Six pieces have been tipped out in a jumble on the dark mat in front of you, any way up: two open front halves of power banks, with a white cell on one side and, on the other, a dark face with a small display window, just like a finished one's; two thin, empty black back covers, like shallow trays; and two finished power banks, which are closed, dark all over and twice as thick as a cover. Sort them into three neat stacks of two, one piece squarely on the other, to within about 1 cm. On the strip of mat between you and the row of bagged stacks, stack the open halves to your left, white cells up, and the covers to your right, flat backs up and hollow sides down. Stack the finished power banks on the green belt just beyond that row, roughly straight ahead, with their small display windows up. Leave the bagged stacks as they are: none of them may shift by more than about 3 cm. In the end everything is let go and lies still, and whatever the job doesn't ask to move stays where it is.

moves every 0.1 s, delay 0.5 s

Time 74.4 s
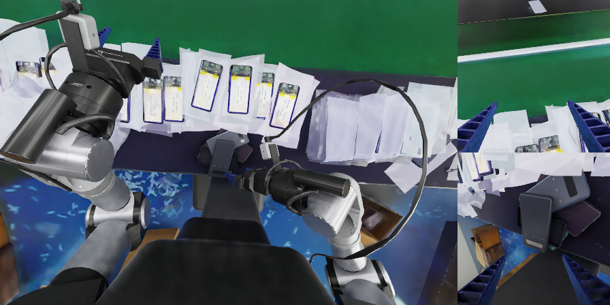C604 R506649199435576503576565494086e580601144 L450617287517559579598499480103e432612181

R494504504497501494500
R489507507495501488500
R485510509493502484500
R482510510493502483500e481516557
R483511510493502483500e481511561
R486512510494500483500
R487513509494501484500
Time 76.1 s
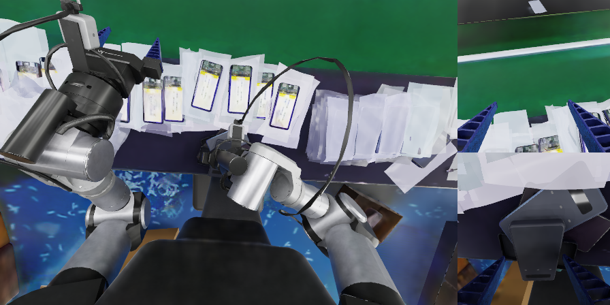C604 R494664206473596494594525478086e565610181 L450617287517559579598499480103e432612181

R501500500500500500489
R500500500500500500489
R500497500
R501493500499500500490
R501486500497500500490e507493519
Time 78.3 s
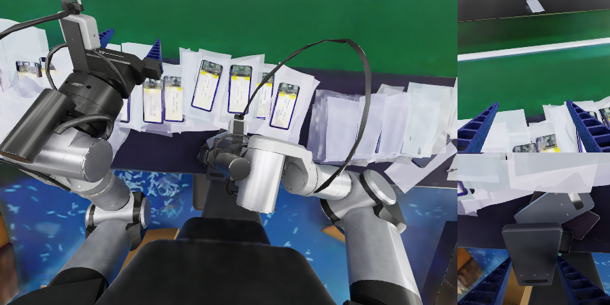C604 R495650210471595490594527479064e573602198 L451618286520560577598495479097e432611182

R510478545500507529490 L523505485482506477500e482492510
R511483547500507529490 L521507485481507478500
R511487548500507528490 L523506485481507477500
R510490548500506529490 L523506485481507476500e494496508
R511491548500505529490 L524506484480507476500e492495507
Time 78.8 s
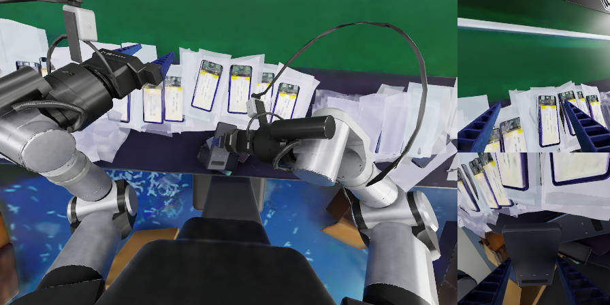C604 R495639224434575494574563477064e588597191 L462620279549566556587457475093e425609190

R510493544499505526490 L523508484480507478500
R509493540499505523490 L525507483481508477500
R506495527499503516490 L526506483480508476500e505498511
R504497518499502510490 L525506484480507476500e504496513
R502498508499501504490 L521507486482506480500
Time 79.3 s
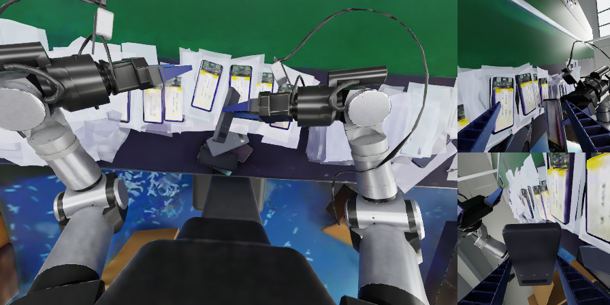C604 R499630247405530501529592475064e585600189 L475622270582551527556418486093e421606194

R501498504 L521506486484506482500
R500498501 L515503490489505487500
L510502494492503491500e499495511
L504500498496501496500e494496506
L501505498
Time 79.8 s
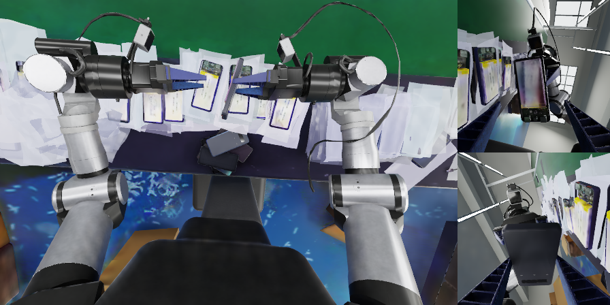C604 R502627261400501505500597474064e573599204 L488624262598517502517402512093e423605200

hold
hold
hold
L504502499
L508502499
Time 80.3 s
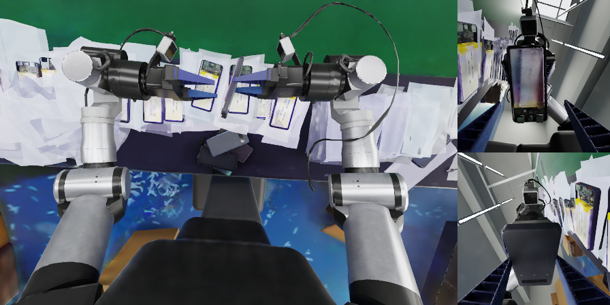C604 R502627261400501506499597474064e573598204 L494625258600500495501403525093e426604204

L515502498499500501500
L520503498e500502497
L520502497e499501498
L516503496
L511501498
L509500499
L505499500499500500460
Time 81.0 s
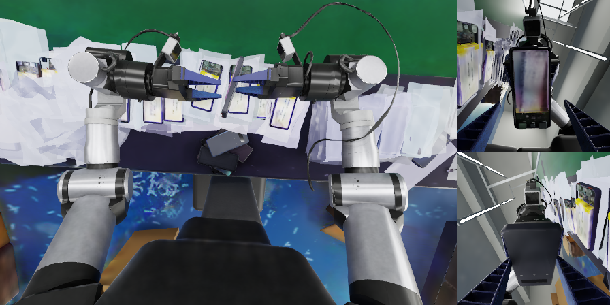C604 R502627261400501506499597474064e573598204 L498626258600501496502404526093e427604204

L502499500499500500460
L501500500500500500473
L500500500500500500490
L500500500500500500490
L500500499500500500490
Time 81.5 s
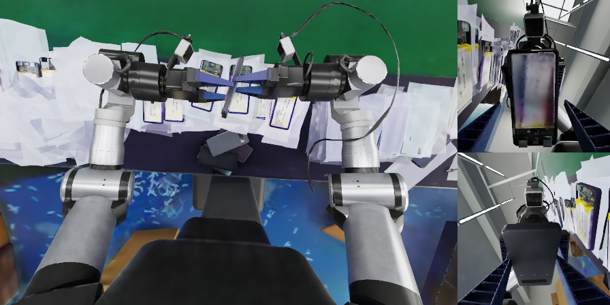C604 R502627261400501506499597474064e573598204 L504627257600501496502404527086e428605203

L500500500
hold
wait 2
R500500500500500500527
R500500500500500500527
R500501500500500500519
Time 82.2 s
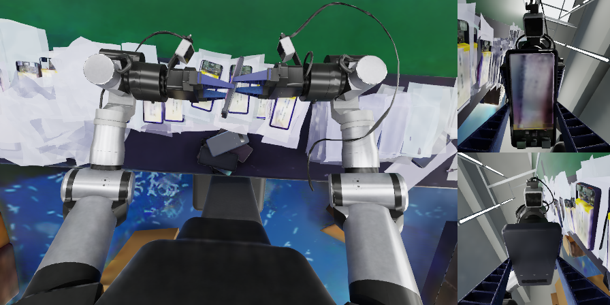C604 R502627261400501506499597474064e573598204 L504626257600501496502404527064e428605203

hold
hold
hold
hold
hold
hold
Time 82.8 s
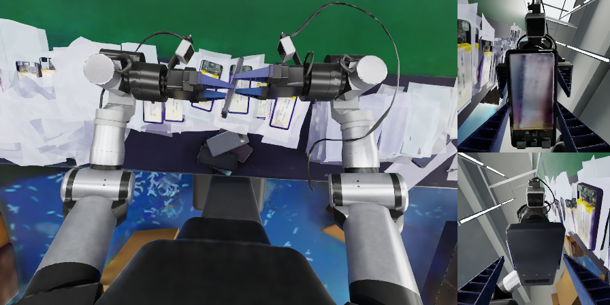C604 R502627261400500506499597474089e573598204 L504627257600501496503404527064e428605203

R504500500 L497500500
R508500499 L493500500
R519500499 L483502497503502502490
R527500499 L475503494506504504490
R537500500 L470506487512509508490
R541499499 L469507481517512511490e470488503
R538500500 L469508477521515514490e466486499
R532500500 L470511472522516515490
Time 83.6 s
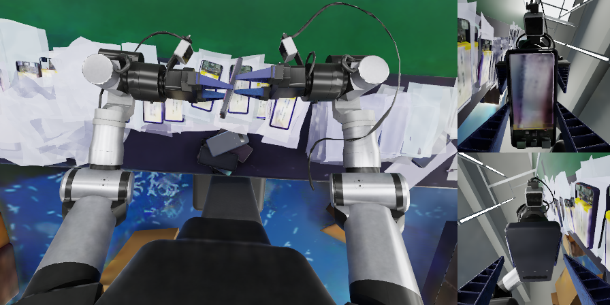C604 R504627261400500505499597474090e574597205 L502626257600501495503404526064e426604203

R522500501 L470510471522517514490
R515501501 L469510471522516514490
R506501500e501494506 L469510472523516515490e465481487
R503501500 L469510471523517515490e463478486
L469513471522517515490
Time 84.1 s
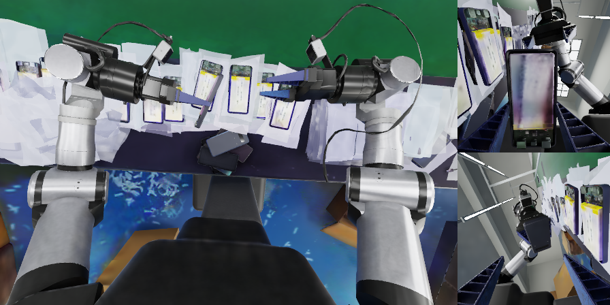C604 R522627260400500505499597475090e579592209 L487630248595522479522403496064e414599204

Re504502496 L470516472522517514490
Re504502495 L470524472522517514490
Re504502495 L469530472523516514490e475483469
Re504502495 L468538470522516514490e478484463
Re504502496 L468543469522517514490
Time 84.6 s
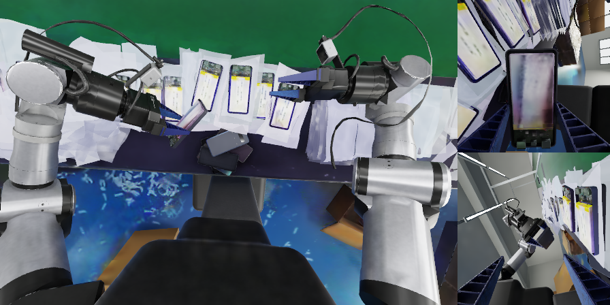C604 R527627260400500506499597474090e578587215 L472635234576557469538422450064e399591197

Re504502496 L470544468521516514490
Re504502496 L470544468521516514490
Re504502496 L475540471517514511490
Re504502496 L480536474513511509490
Re504502496 L487529484509506506490
